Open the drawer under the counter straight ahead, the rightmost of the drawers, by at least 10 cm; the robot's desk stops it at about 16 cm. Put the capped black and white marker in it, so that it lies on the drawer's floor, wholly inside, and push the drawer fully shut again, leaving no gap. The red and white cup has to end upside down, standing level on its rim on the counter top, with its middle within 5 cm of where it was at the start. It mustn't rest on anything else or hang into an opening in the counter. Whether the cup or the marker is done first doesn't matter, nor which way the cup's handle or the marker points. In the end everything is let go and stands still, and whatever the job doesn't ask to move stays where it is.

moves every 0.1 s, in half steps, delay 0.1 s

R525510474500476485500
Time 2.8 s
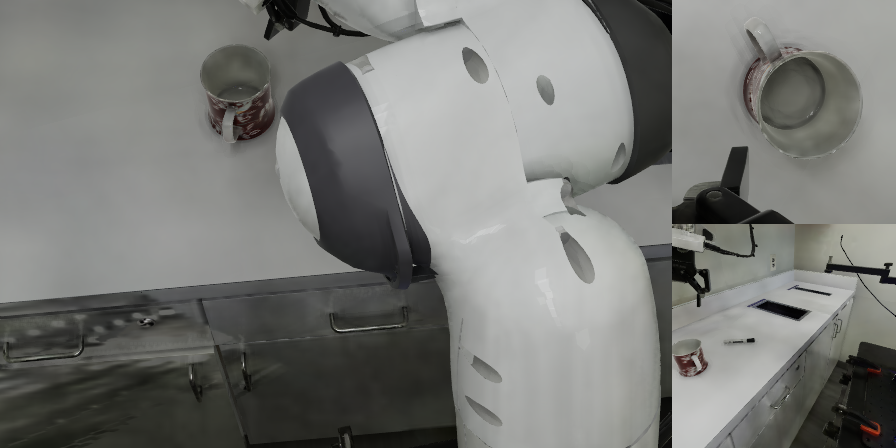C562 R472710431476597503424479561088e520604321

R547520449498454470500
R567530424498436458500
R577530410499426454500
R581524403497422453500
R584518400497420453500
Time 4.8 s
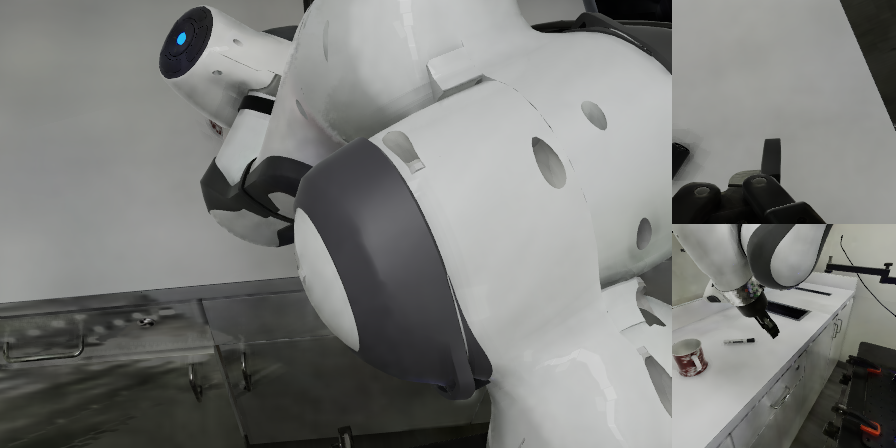C562 R516730386554583512483525405058e523592304

R535556417487418481495
R520590412499436489492
R506614410511454497500
R492630416522472502494
R484642422525482506500
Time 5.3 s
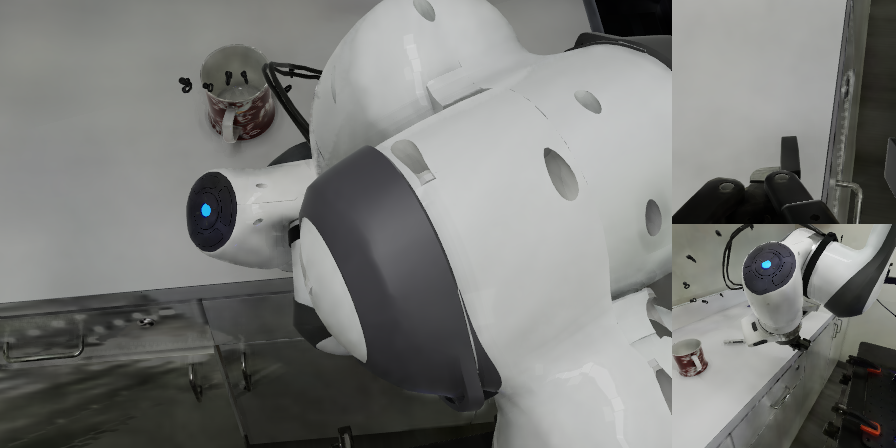C562 R522744372554577534528521406045e522592303

R484606449519490506500
R487568475511496505500
R490530499505500506500
R489506516505500506500
R490496518505500506500
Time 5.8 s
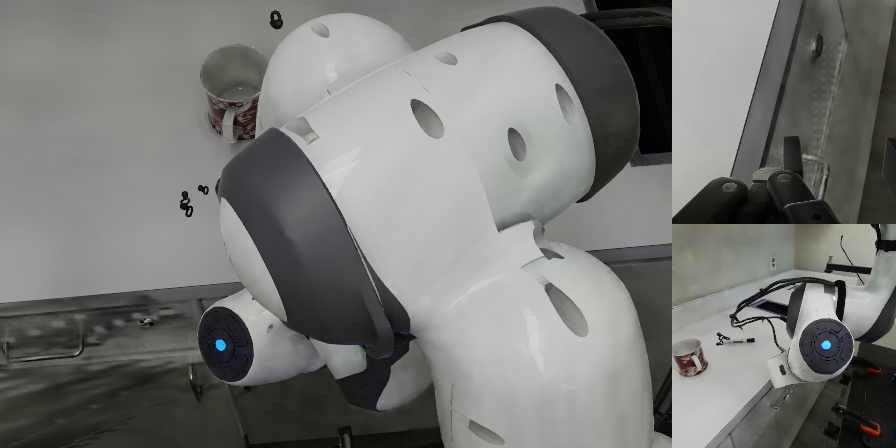C562 R521760362551575543533529410044e513600312

R493496515
R495498509
hold
hold
hold
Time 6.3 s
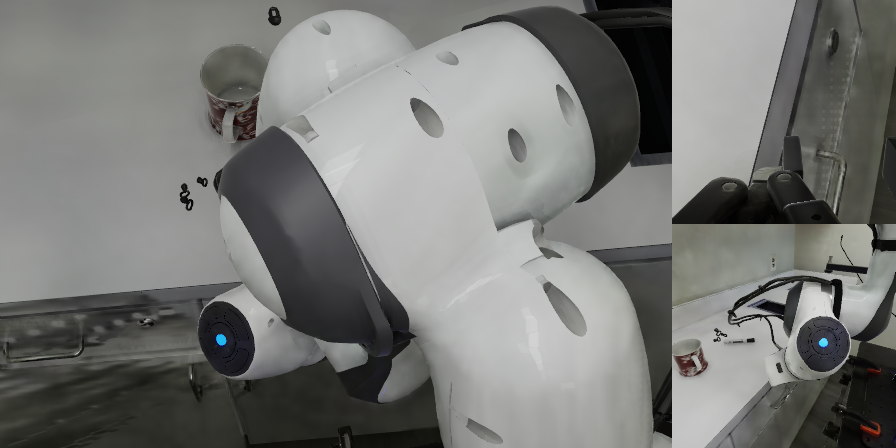C562 R520760364549575544533531411044e512600313

hold
hold
R485548500
R468600503500504500500
R473640507
R483668509
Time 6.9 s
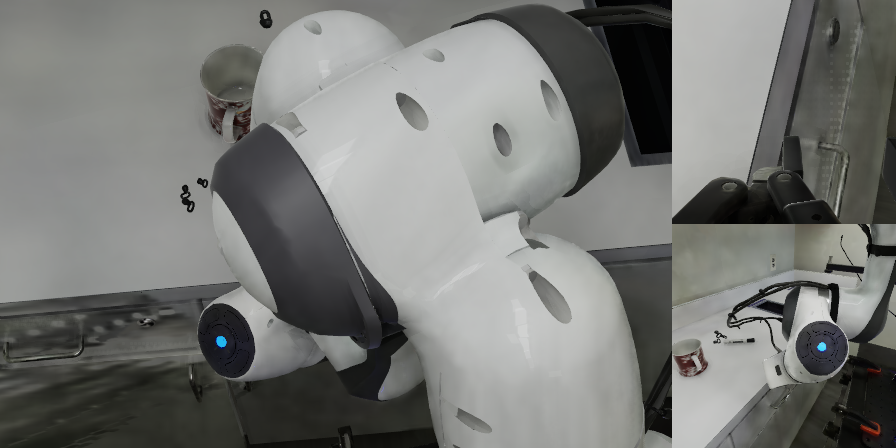C562 R518764364549575544531532411044e510604316

R492670512
R498664514
R495640517
R492618519
R491594516
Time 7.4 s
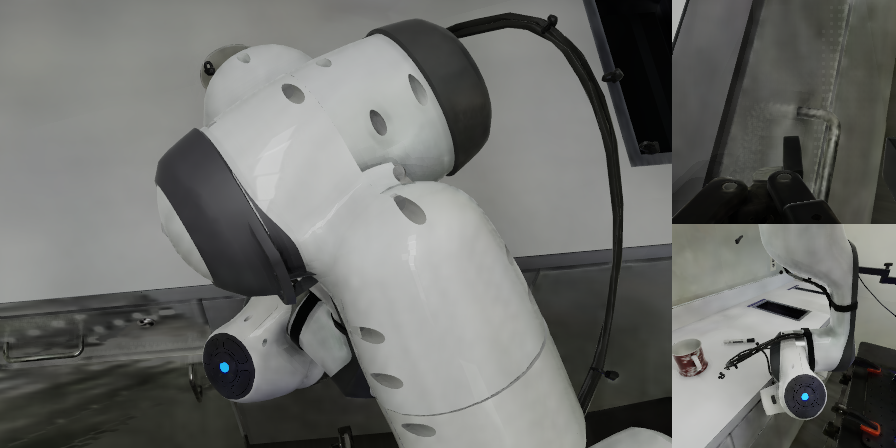C562 R518788367550575544531532410044e499624330

R492576512
R494558505
R496544501
R496532493496500499500
R496522484
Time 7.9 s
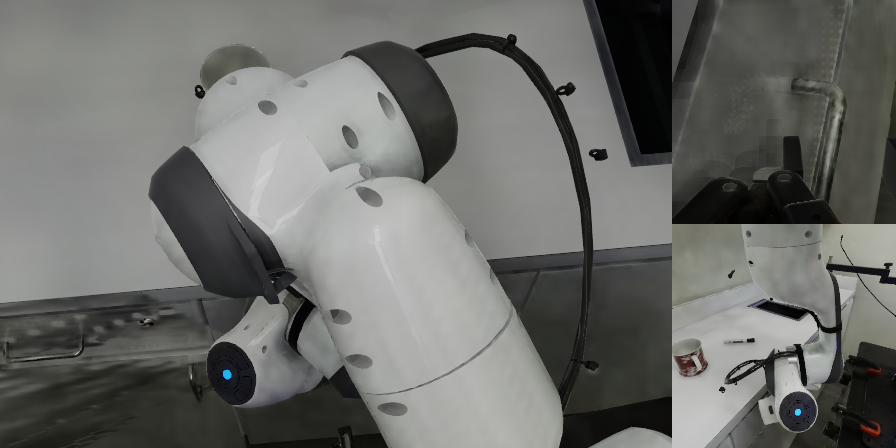C562 R517798369550575544531532410043e496635334

R498518472494500500500
R500514458492500500500
R503512442490500499500
R505510428490500499500
R508508419488502498500
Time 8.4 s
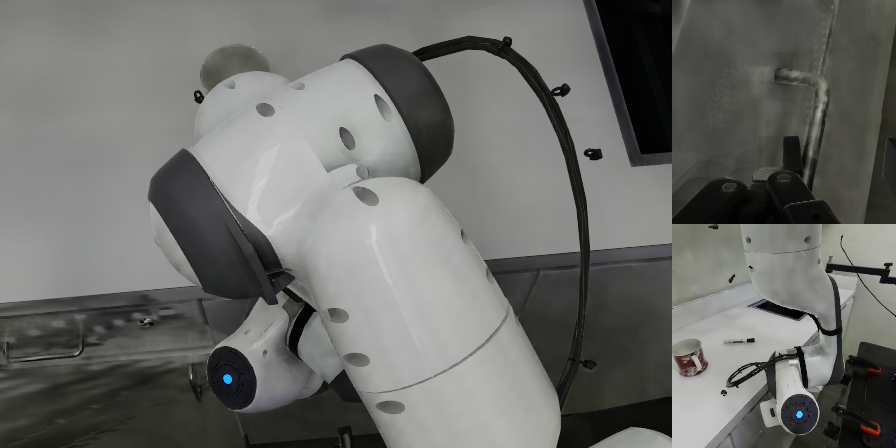C562 R517800367550575543532530410044e495636334

R508506404488502498500
R508506404488502498500
R508506411490502497500
R505506426492502498500
R505504443
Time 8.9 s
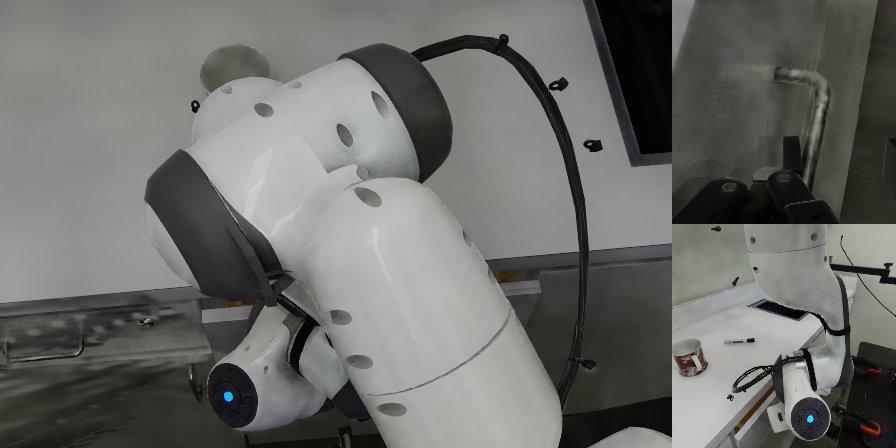C562 R518800359550577540532527409044e495635333

R504496459
R503488470
R504468474
R506448475
R512410474501500498500
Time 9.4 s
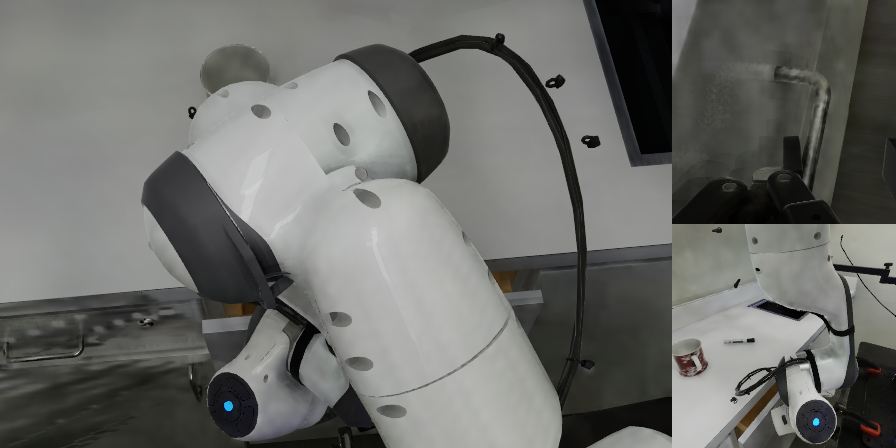C562 R519799356550577539531526409044e496631332

R520380477
R525352485505500497500
R533334493509500498500
R532346512509500497500
R528364525507500496500
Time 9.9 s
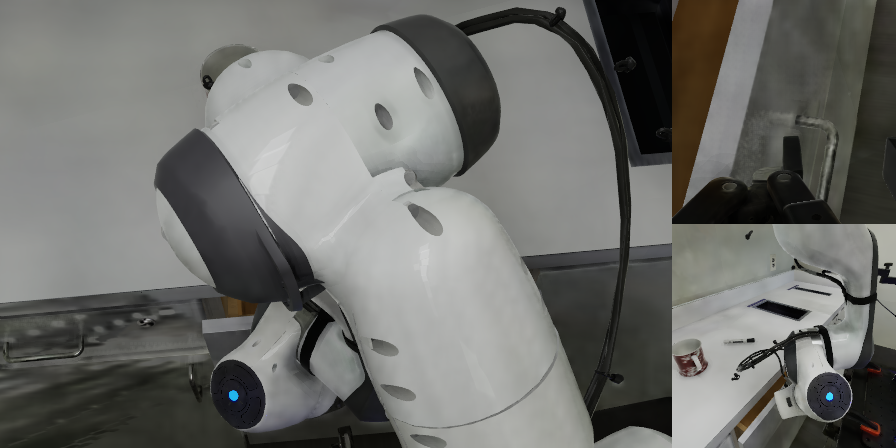C562 R521779356549577542530530410044e502616325

R521408542504500495509
R516448553502500494509
R512496543497500495507
R509534532495502494500
R506564521495502496500
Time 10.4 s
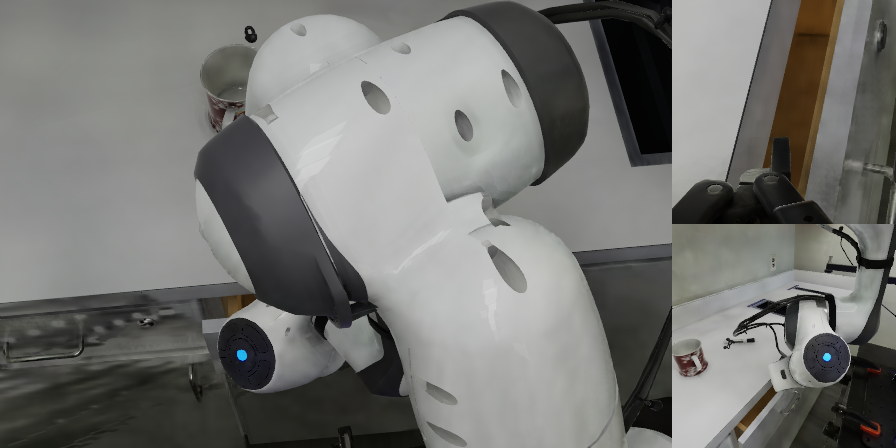C562 R523768365549575545531534411053e508607319

R504586514493500496500
R503590505495500496500
R500588500
R498572493
R495554488
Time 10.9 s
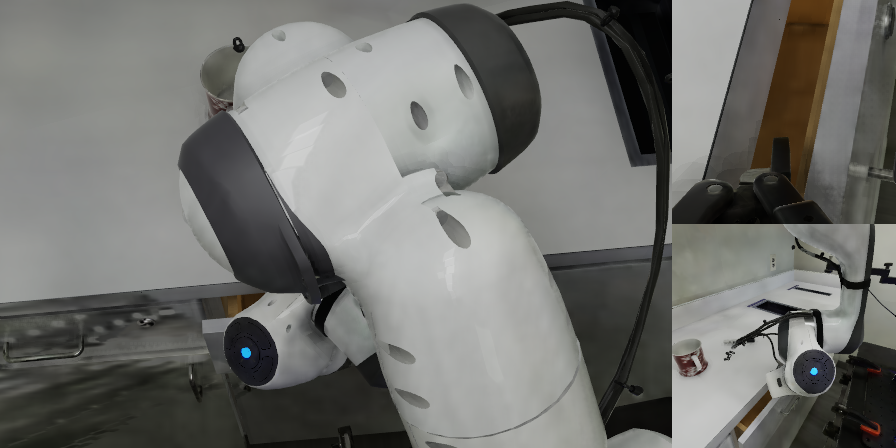C562 R524778367550574544531532410053e504615326

R495534474491504502495
R497520461487508502495
R501514435474514505490
R505512406462520507493
R510510384452522508490
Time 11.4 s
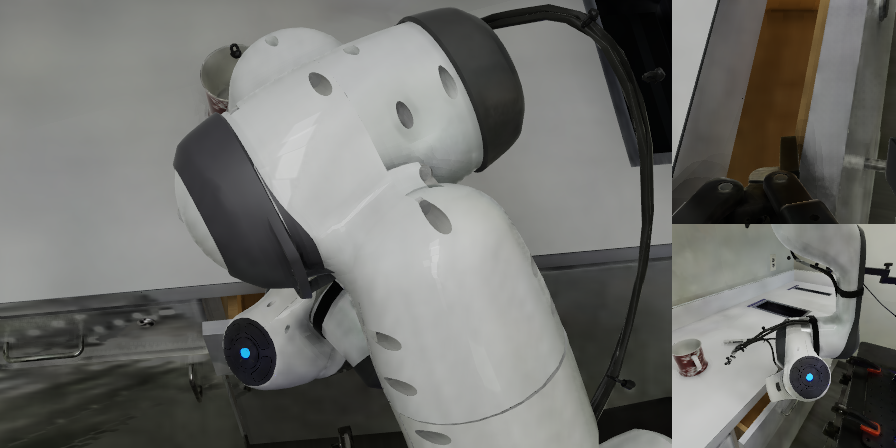C562 R524782366551576540528530409044e504618328

R515508367445520509494
R516504363446518507492
R517502365451518504500
R516500384464512502500
R515500402475508501500
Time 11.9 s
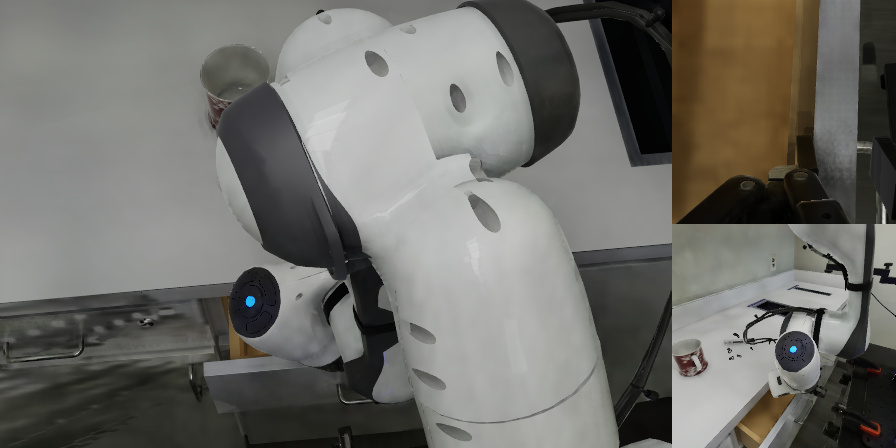C562 R525782350549586512515505401032e510614329

R510498430484504499500
R508496452488502498500
R504490474490502497507
R503484489492500498507
R503484490492500498505
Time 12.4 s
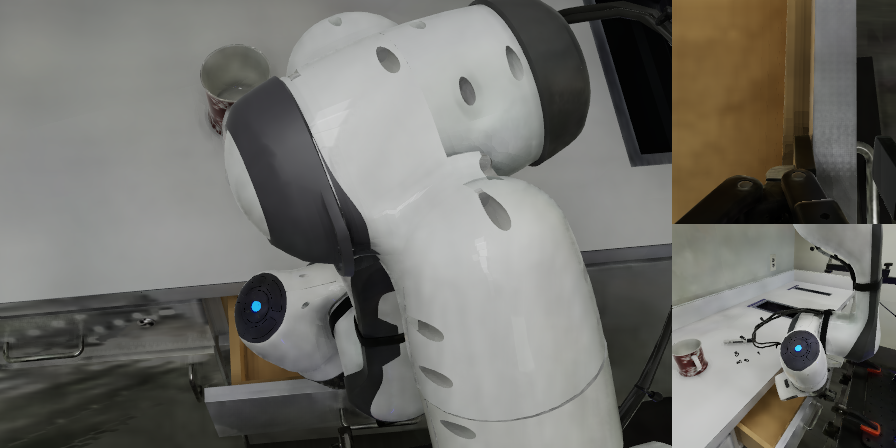C562 R526782344549587508513501401036e511614329

R503484490494500498500
R503488489
R503490484
R503490484494500498500
R503490482494500498500
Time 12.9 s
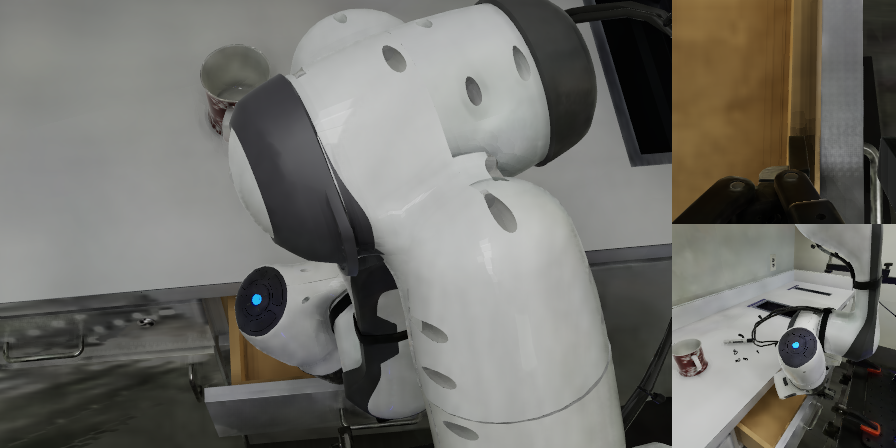C562 R526782345549587507513500401039e512613328

R504490487
R504492493
R505494497
R502496499
R502500499
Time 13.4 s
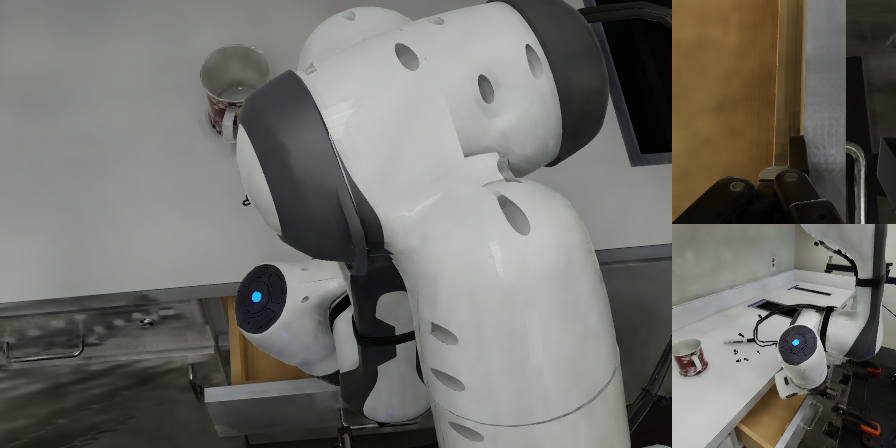C562 R526780343549587505513498401039e513612328

hold
hold
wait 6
R500470500
R499440502
R498400514503506503500
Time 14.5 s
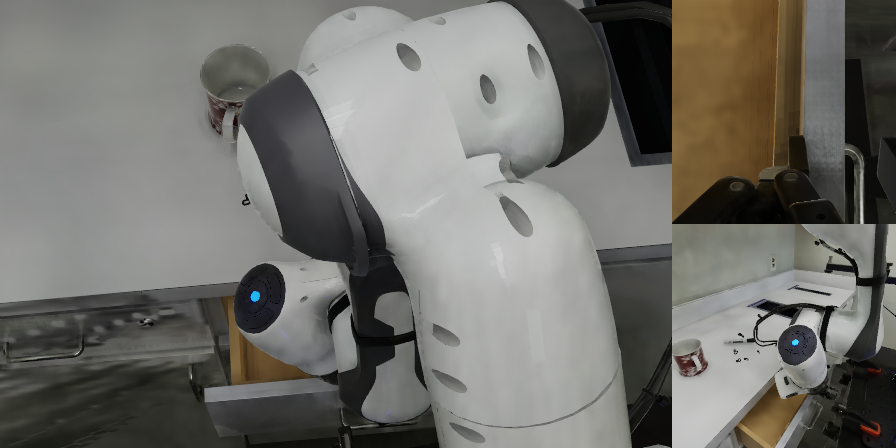C562 R526779343550586504513498401039e515609325

R493368525506510508500
R488340553512520516510
R486324573516528522510
R488344609519536527515
R489368634519540529507
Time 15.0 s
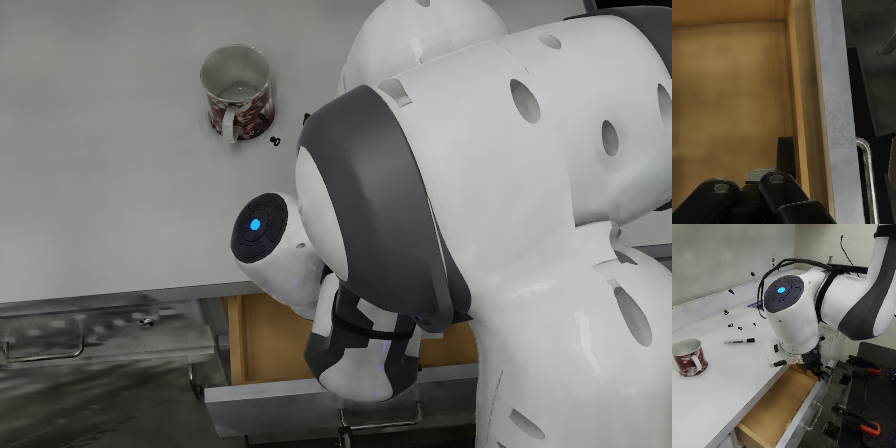C562 R524759351545589501500501400049e524596312

R490416660516544530513
R488456678512544529506
R488488695511544526511
R485506702509544526506
R486518709507544525513
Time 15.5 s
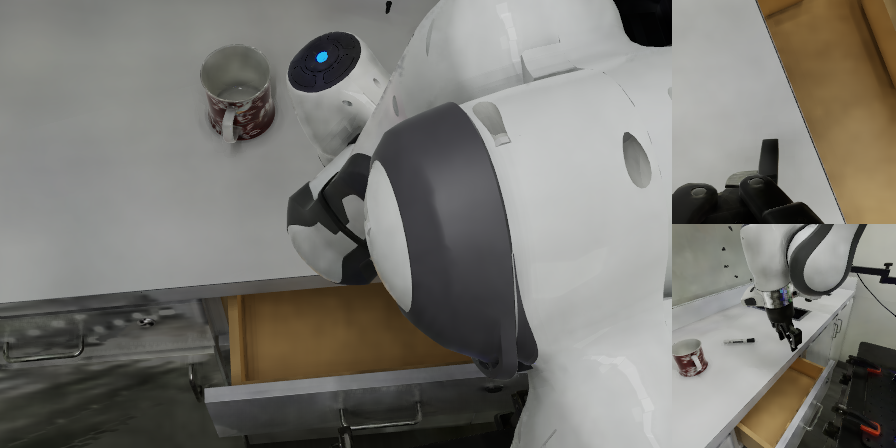C562 R523742377528596499469508405065e532592306

R482524712507544527508
R481524716507544527513
R481524718507544527507
R483522718507544527512
R482520720508544528507
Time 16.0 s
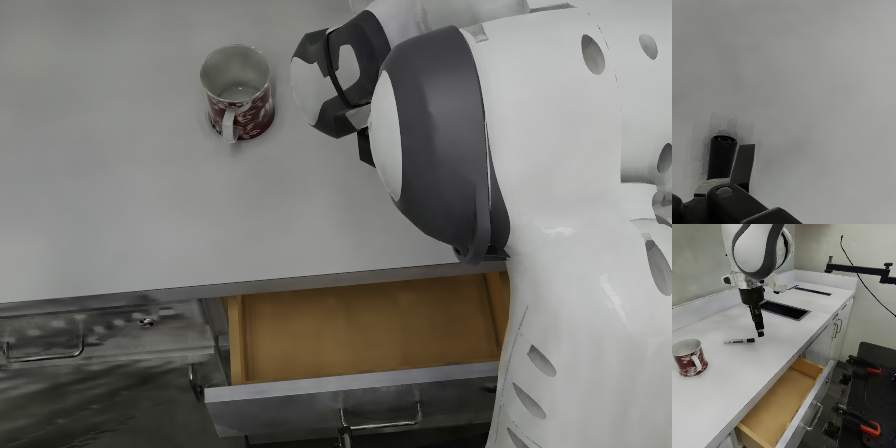C562 R522742411510599497441504420083e533602322

R486520665507530519505
R490522610505518510500
R490520562503508505500
R487514538
R489506530
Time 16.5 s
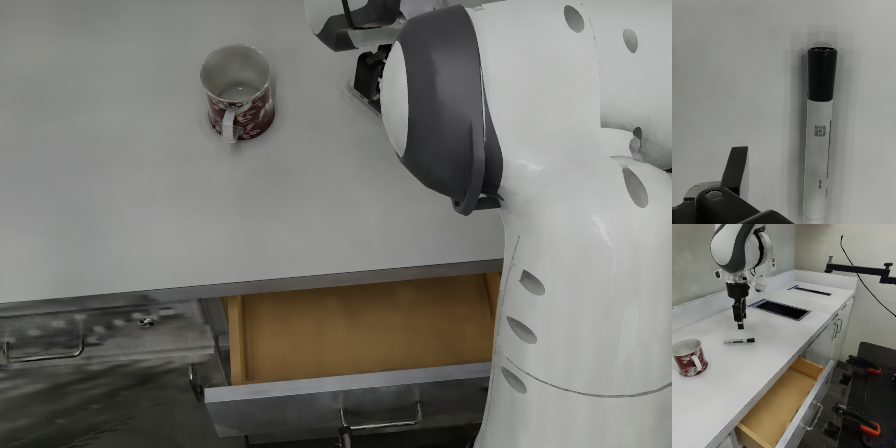C562 R521745431500600499429500429088e535613334

R494504527
R498504522
R500506515
R500506506
hold
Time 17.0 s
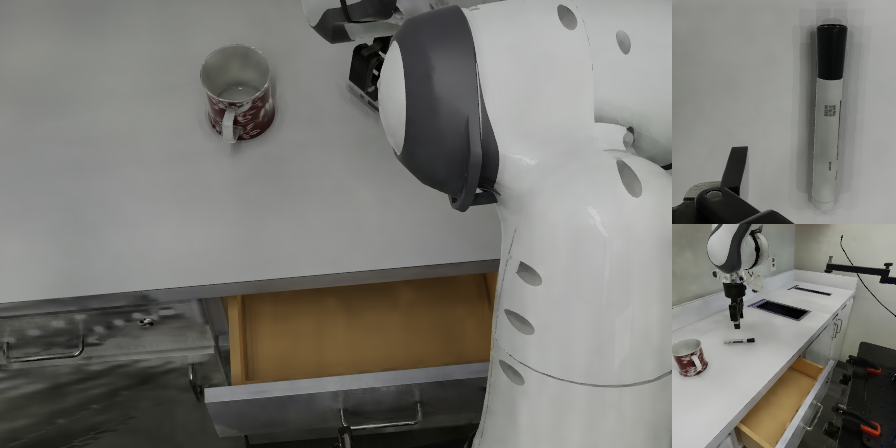C562 R520745435500600500428500430088e535615336

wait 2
R501496498
R501496498
R501496498
R501496498
R501496498
R501496498
R501496498
R503534489501496498476
R506570479501492498476
